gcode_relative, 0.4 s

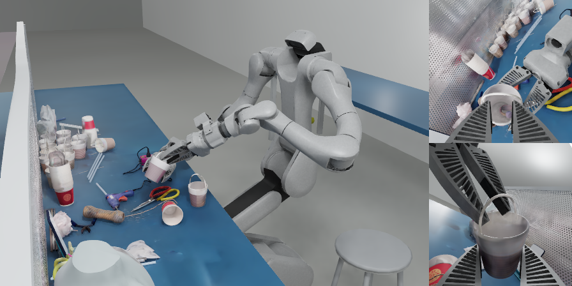R 343 10 154, 53 85 9, 72 -50 48, 66. L 297 21 208, 66 -54 -52, -73 -34 -59, 34. Base. Camera 773 1458 818, -39 -85 -34, -91 42 0

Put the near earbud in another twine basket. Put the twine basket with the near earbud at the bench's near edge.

T1 G91 G1 X0.0 Y0.0 Z0.0 A0.0 B0.0 C0.0 S62.8
T2 G91 G1 X-1.2 Y-1.0 Z0.8 A-0.2 B0.1 C-0.1 S33.2
